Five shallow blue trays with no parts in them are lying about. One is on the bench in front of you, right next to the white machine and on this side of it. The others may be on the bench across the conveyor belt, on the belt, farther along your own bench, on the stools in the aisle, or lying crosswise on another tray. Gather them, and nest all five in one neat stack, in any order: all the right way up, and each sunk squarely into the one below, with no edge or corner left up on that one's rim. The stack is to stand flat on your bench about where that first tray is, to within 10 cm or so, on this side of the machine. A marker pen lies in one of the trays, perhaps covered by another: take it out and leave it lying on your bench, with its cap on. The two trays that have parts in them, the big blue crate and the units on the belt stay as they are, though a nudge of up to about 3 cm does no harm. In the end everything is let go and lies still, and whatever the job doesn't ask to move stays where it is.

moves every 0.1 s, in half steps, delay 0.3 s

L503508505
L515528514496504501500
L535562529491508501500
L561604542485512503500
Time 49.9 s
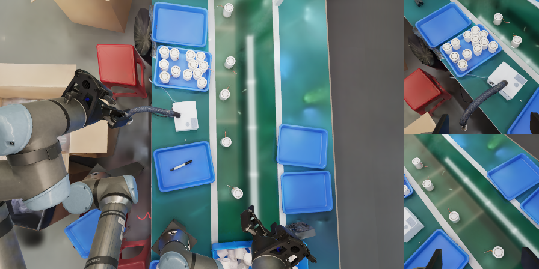C583 R563656200529587540578503438088 L453660287530589536577499437088

L593652549482518505500
L626702544477522509500
L607670530481520508500
L633706509479522512500
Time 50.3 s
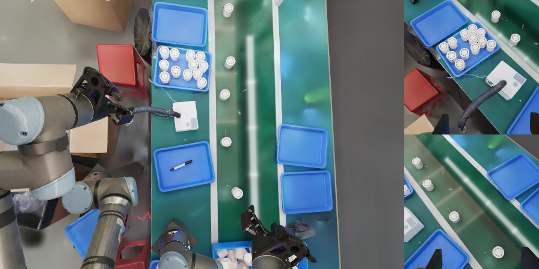C583 R563656200529587540578503438088 L457666290531590532576498435088

L655742477479526515500
L627700472482520513500
L645740435481524515500
L605680441486518512500
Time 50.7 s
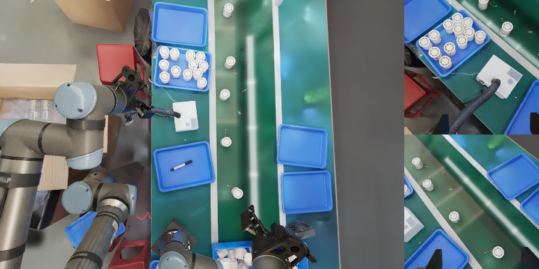C583 R563656200529587540578503438088 L471688295530593522570494429088

L621720401484522516500
L588668416489516512500
L599712372488522518500
L573664395490516514500
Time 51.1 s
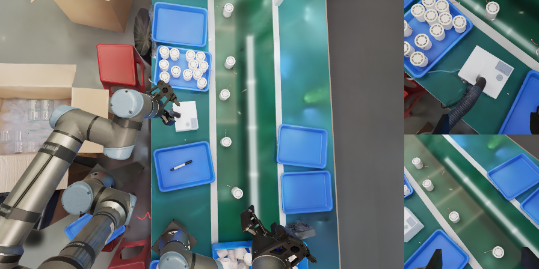C583 R563656200529587540578503438088 L487714290526596512563492423088

L575702350491522519500
L553654380493516515500
L546686336494522519500
L529704304494524523500
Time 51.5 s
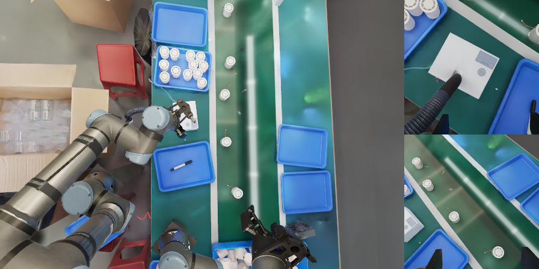C583 R563656200529587540578503438088 L499737277520598505557492418088

L517666336497520520500
L499672317498522521500
L481662316499522520500
L465652317501522519500
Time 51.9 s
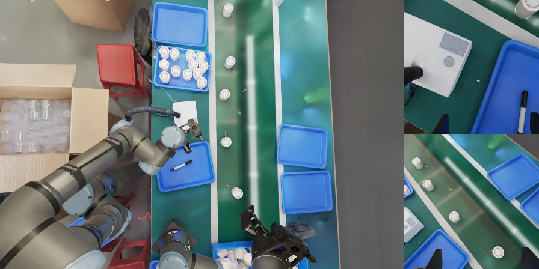C583 R563656200529587540578503438088 L505758259513599501551494414088

L458632336501520516500
L460598374502514513500
L470564416501510509500
L480536451502506506500
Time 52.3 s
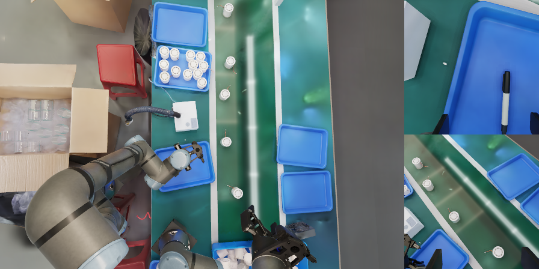C583 R563656200529587540578503438088 L504778237505600500543498410088

L489520474
L494510487
L497504495
L498502497
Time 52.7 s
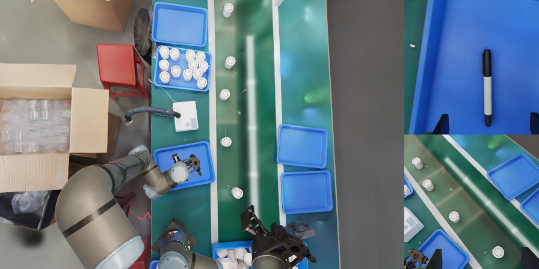C583 R563656200529587540578503438088 L500787225501600500538500408088

hold
hold
hold
hold
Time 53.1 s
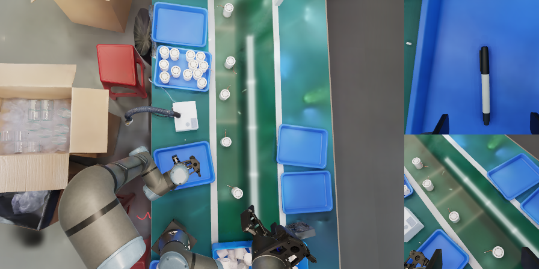C583 R563656200529587540578503438088 L500788224500600501538501407088

hold
L504512502499498498471
L506524501499498498471
L508534501499498498471
L511542502
L512540504500498500479
L512542504500498500474
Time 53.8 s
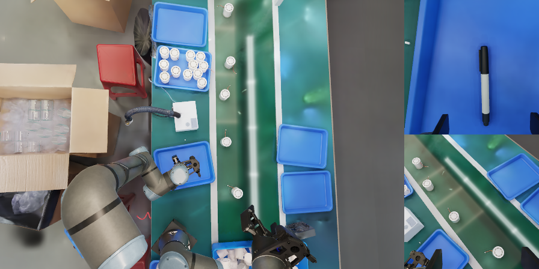C583 R563656200529587540578503438088 L500789224500600500538500408088

L511544502500498500477
L511546502500498500477
L510542500500498500477
L508542501500498500487
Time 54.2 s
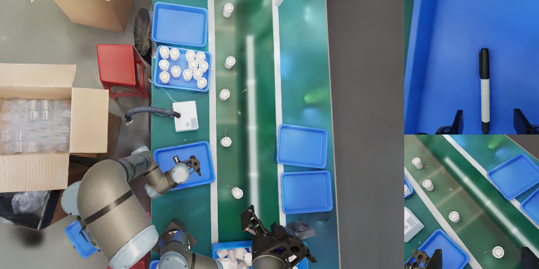C583 R563656200529587540578503438088 L501794224500600500539500408058

L508542501
L506544501
L504544502
L503542500
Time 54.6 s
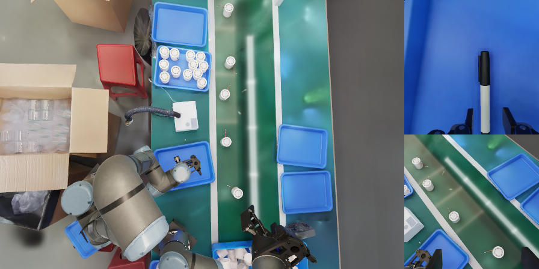C583 R563656200529587540578503438088 L502800224500600500540500408036

L503538500
L503532500
L503528500
L501520502
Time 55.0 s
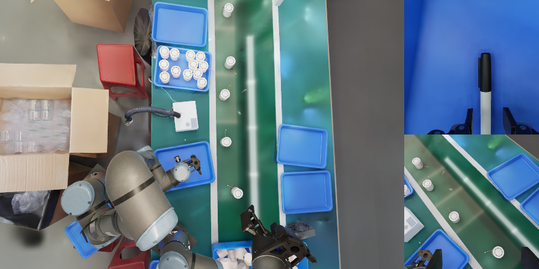C583 R563656200529587540578503438088 L502805224500600500540500408036

L501512502
L501508502
L501504502
hold
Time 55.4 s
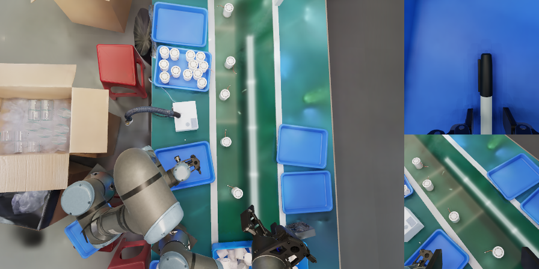C583 R563656200529587540578503438088 L502808224500600500540500408036

hold
L501500502500500500464
L501498502500500500464
L501498502500500500464
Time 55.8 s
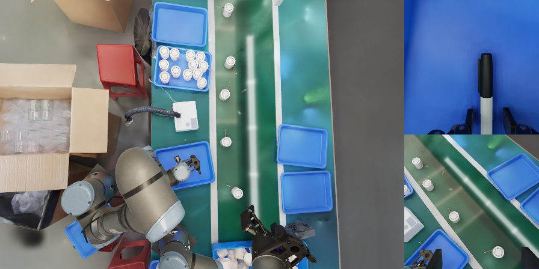C583 R563656200529587540578503438088 L502809224500600500540500408036

hold
L500486500500500500473
L500474500500500500488
L500474500500500500488
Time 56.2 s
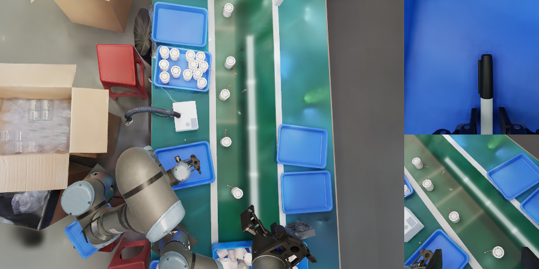C583 R563656200529587540578503438088 L502809224500600500540500408020

L499468498500500500488
L499462498
L499470498
L499466498
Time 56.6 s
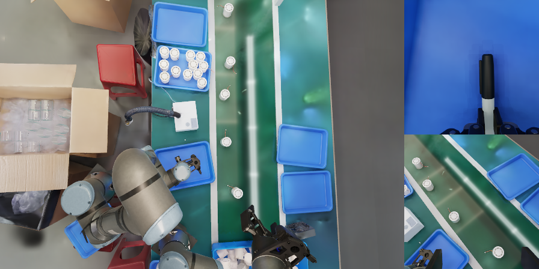C583 R563656200529587540578503438088 L503807225500600500540500408013

L499462498
L499468498
L499464498
L499462498
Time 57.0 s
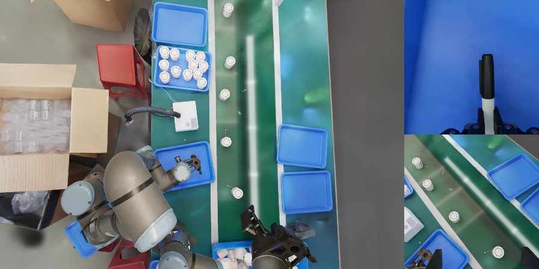C583 R563656200529587540578503438088 L503803225500600500540500408013

L499470498
L499466498
L499462498
L499470498
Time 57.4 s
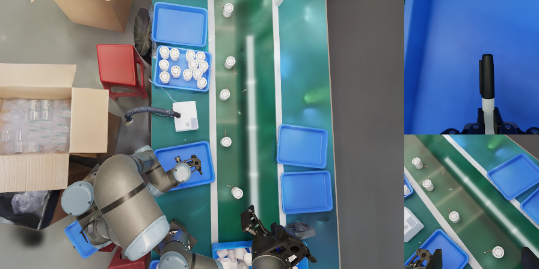C583 R563656200529587540578503438088 L503799225500600500540500408013

L499466498
L499462498
L499470498
L499466498
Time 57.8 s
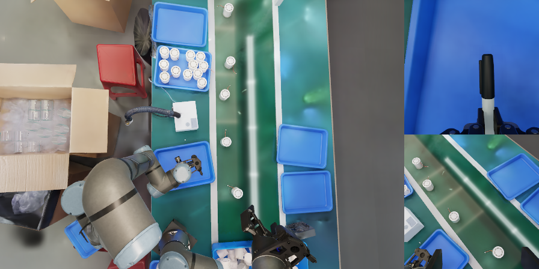C583 R563656200529587540578503438088 L503795225500600500540500408013

L498462497
L498470497
L498478497
L498486497
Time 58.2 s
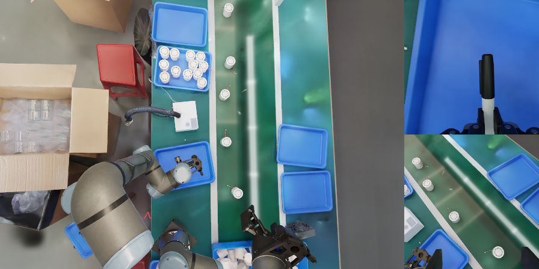C583 R563656200529587540578503438088 L503791225500600500540500408013

L499494498
L499496498
hold
hold
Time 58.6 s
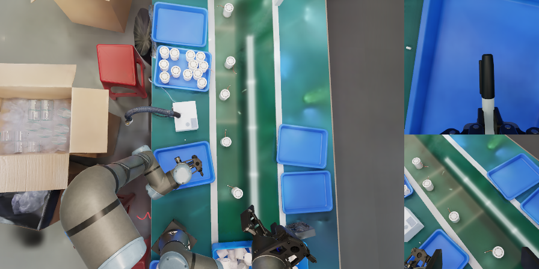C583 R563656200529587540578503438088 L503788225500600500540500408013

hold
hold
hold
L510506483500508500490
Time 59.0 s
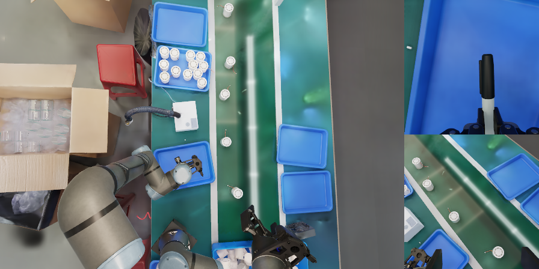C583 R563656200529587540578503438088 L503787224500600500540500408013

L536516436500530500490
L566530368500560500490
L590546298500590500490
L593558242500608500490
L571548284500588500490
L551550281500584500490
L531540322500566500490
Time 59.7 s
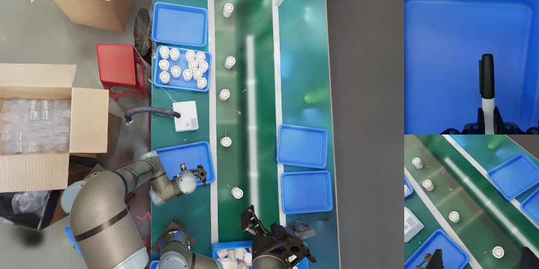C583 R563656200529587540578503438088 L509790211500600500520500402013

L518530373500548500490
L509520418500530500490
L506510457500516500490
L503506480500508500490
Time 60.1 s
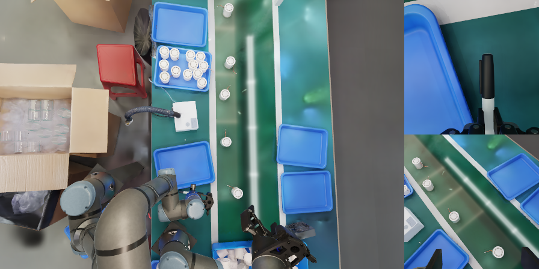C583 R563656200529587540578503438088 L516796185500600500485500401013

L503502490
L502502496
hold
hold
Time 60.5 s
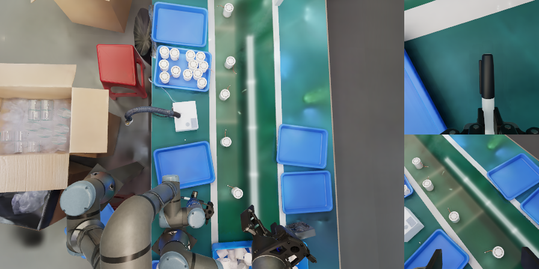C583 R563656200529587540578503438088 L517798178500600500475500403013

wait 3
L500512503
L500524503
L501534502
L501540502
L501544502
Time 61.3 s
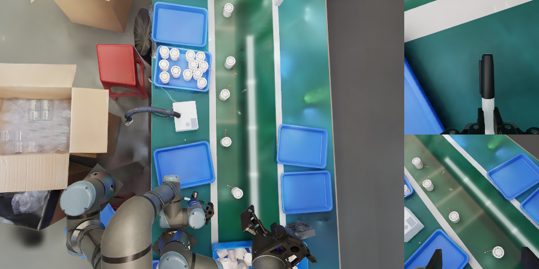C583 R563656200529587540578503438088 L517798177500600500474500403013

L501546502
L501540502
L501534502
L503528500
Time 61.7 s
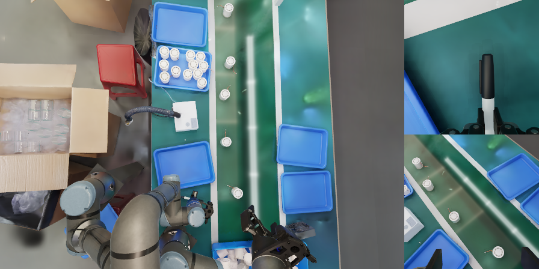C583 R563656200529587540578503438088 L517803177499600500474500403013

L503524500
L503518500
L500512500
L500506500
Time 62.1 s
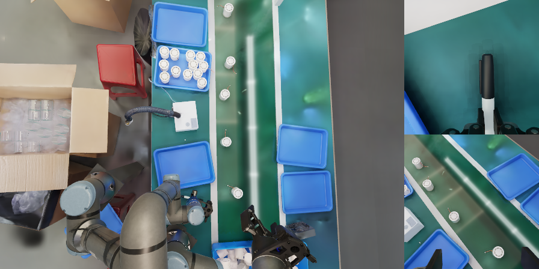C583 R563656200529587540578503438088 L517807177499600500474500403013

hold
L500500500499500498514
L500500500500500500514
L500500500500500500514
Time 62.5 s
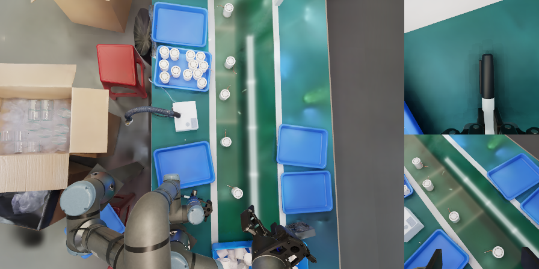C583 R563656200529587540578503438088 L517809177500600500474500403013

L500498500500500500514
L500486500500500500512
L500474500
L500474500
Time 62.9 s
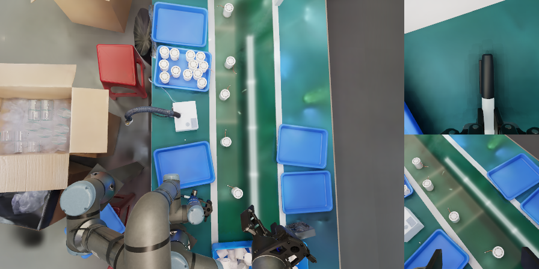C583 R563656200529587540578503438088 L517809177500600500474500403020

L501464502
L500460500
L500466500
L502462499
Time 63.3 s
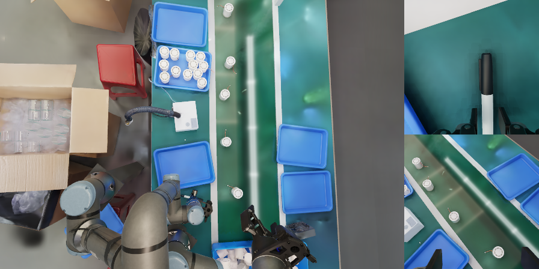C583 R563656200529587540578503438088 L517807177500600500474500403026

L502460499
L502464499
L500460500
L500458500
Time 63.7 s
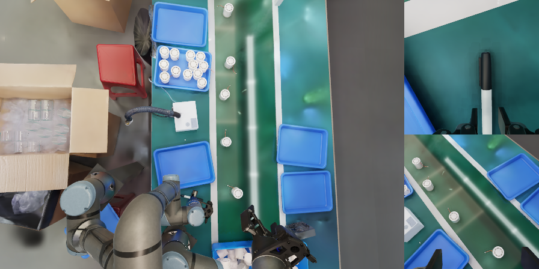C583 R563656200529587540578503438088 L517803177500600500474500403026

L500464500
L500462500500500500507
L502460499500500500507
L502464499500500500507
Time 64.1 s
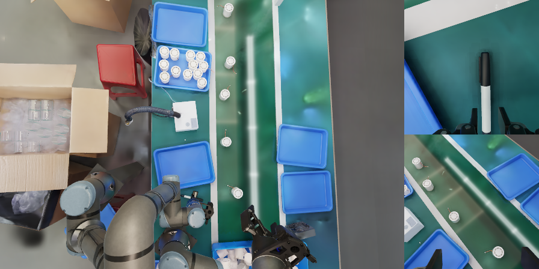C583 R563656200529587540578503438088 L517799177500600500474500403026

L502462499500500500509
L500458500500500500505
L500464500
L500462500
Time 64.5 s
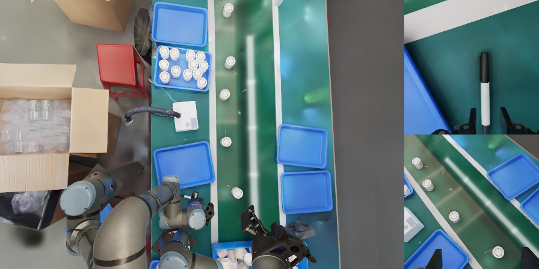C583 R563656200529587540578503438088 L517794177500600500474500403031

L500458500
L500466500
L500474500
L500484500
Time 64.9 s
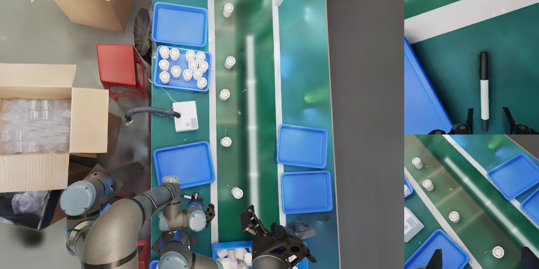C583 R563656200529587540578503438088 L517790177500600500474500403035

L500490500
L502494499
hold
hold
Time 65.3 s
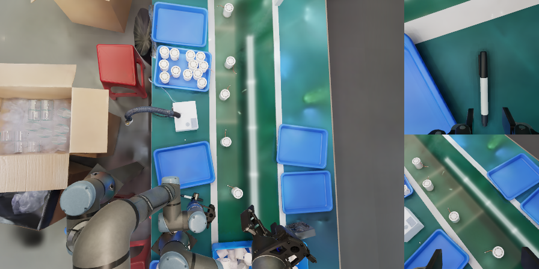C583 R563656200529587540578503438088 L517787177500600500474500403035

hold
hold
hold
hold
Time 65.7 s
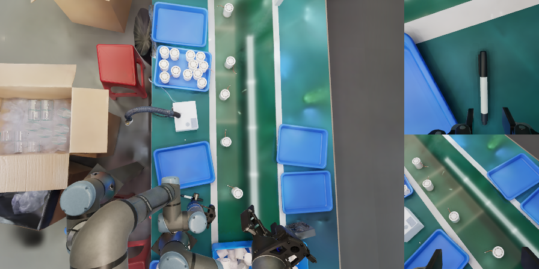C583 R563656200529587540578503438088 L517786177500600500474500403035

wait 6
L506500513500498500500
L522496546500492500500
L546492597503482500500
L569488664503470500500
L584482734504456502500
L568484704504462502500
L563480757504456502500
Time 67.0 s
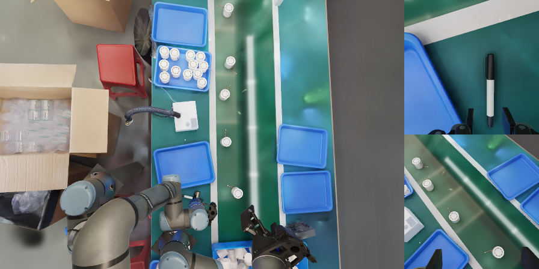C583 R563656200529587540578503438088 L520786182500600500477500403035

L547474807503448505500
L531478757502458503500
L510472810503450505500
L498480734502462503500
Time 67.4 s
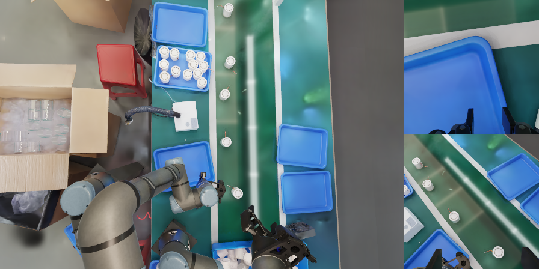C583 R563656200529587540578503438088 L529784208499600502494502400035

L472472788503454505500
L471478720502464503500
L440472777502456503500
L447478713502466503500
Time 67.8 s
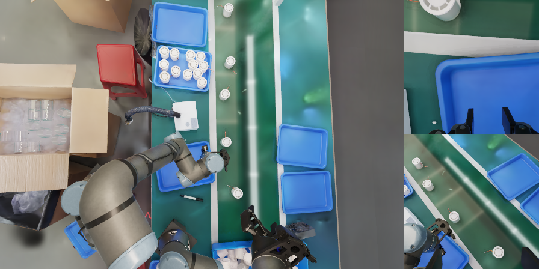C583 R563656200529587540578503438088 L532781241497600502513503401035

L412472762501458504500
L426478698501468504500
L393472734501460504500
L364468749501456504500
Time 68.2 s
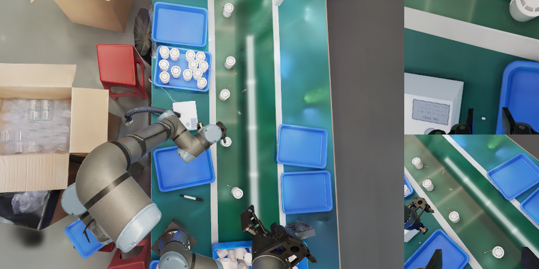C583 R563656200529587540578503438088 L527778271496600503530504405035

L384474701501464504500
L370472698501464504500
L376474672500468503500
L392478639500474503500
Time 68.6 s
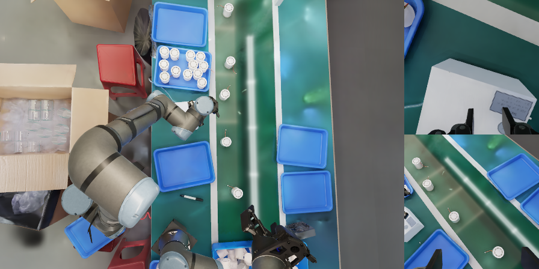C583 R563656200529587540578503438088 L516775298493600502544505411035

L421486597500482503500
L448492558498490501500
L472496530
L486498515
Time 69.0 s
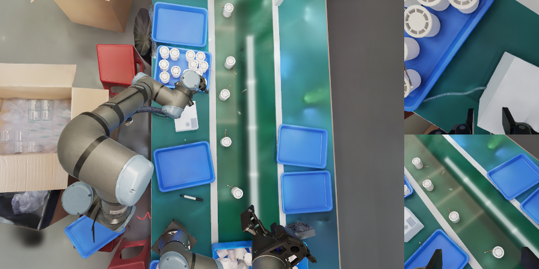C583 R563656200529587540578503438088 L502772320492600502556506417035

L493498507
L495500503
hold
hold
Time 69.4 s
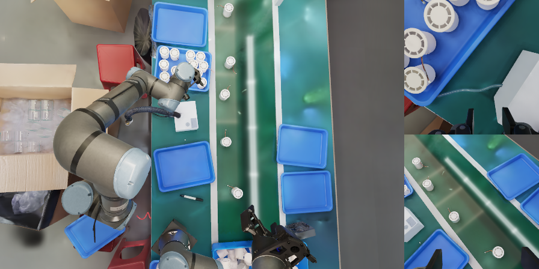C583 R563656200529587540578503438088 L498771325491600501559506419035

hold
hold
L504502512502496499500
L512508548504488492500
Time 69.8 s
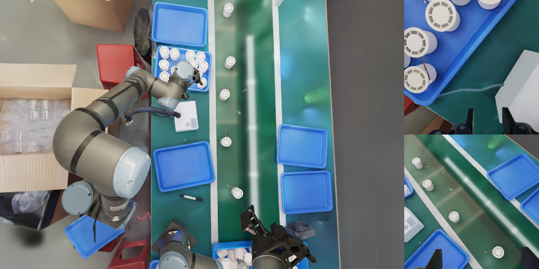C583 R563656200529587540578503438088 L497771325491600501559506419035

L521514603506476484500
L526524670509462471500
L523532738511448460500
L518528703510456466500
L504532746512448458500
L482538784513440452500
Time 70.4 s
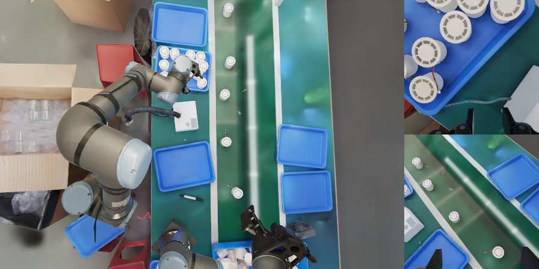C583 R563656200529587540578503438088 L499772336497600502566503425035

L481530733511452460500
L455536774514444454500
L460526701510458466500
L432532738512452458500
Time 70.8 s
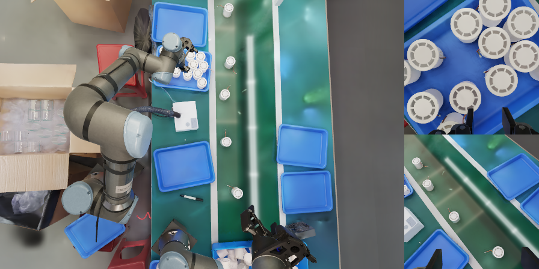C583 R563656200529587540578503438088 L500777365513599508580494441035

L401536763514446451500
L412530716513456459500
L383532731514452454500
L362532724516452452500
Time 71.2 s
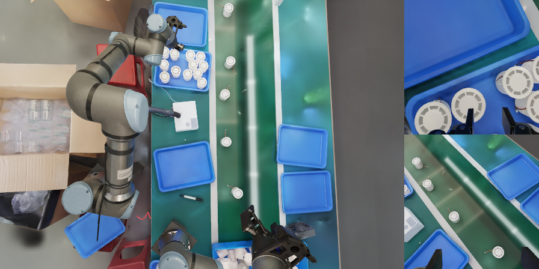C583 R563656200529587540578503438088 L495780393527595517589482457035

L386524672512462462500
L370524667512462462500
L370520645512466462500
L374518627510470466500
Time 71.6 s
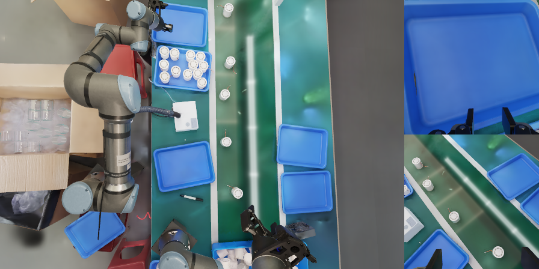C583 R563656200529587540578503438088 L482784422540587529591466474035

L395514598509476471500
L428510565506484481500
L458506537505490489500
L478502521504496495500
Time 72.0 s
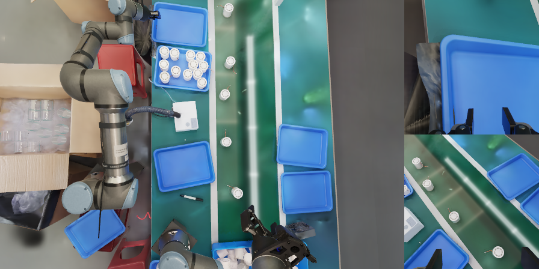C583 R563656200529587540578503438088 L467787440548578539587454485035

L490502510
L496500505
hold
hold
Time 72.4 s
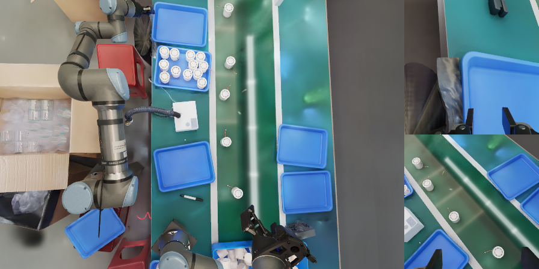C583 R563656200529587540578503438088 L460788446551574543585449489035

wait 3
R502502503
R511506509501506502500
R525514522502516503500
R544526535503526505500
R563538548505538507500
R586554560507548510500
